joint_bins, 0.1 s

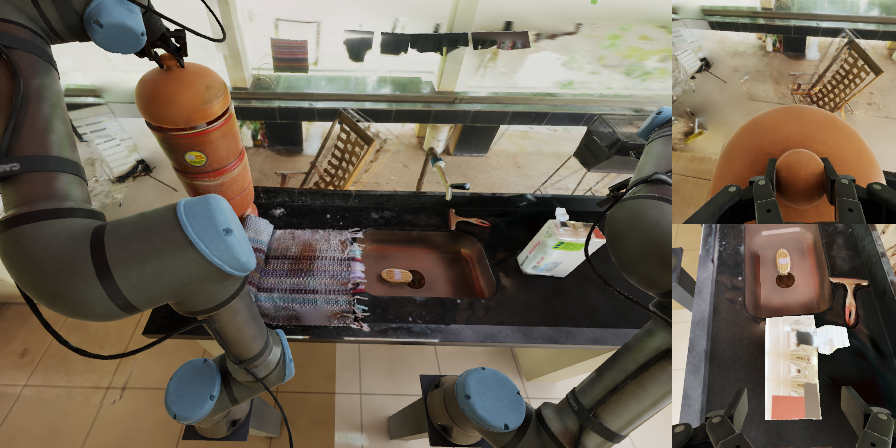R joints -131 -125 -50 -114 108 -130, 454 -769 275, -2 47 -88, 100 -6 -6, 88. L joints -64 -97 -57 -83 82 14, 641 436 595, 57 10 -82, 17 -99 -1, 44. Camera -97 21 894, 63 0 -78, 2 -100 2

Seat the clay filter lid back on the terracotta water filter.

128 128 128 128 128 128 255 128 128 127 129 128 128 10
